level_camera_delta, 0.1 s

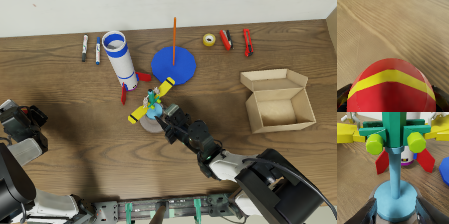R -25 709 247, -70 26 66, 69 1 72, 36. L -535 765 260, -61 55 57, 68 1 73, 68. Camera 835, 0 94 34, 100 0 0

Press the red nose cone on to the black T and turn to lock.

R500500500500500500499 L510451524508503504460
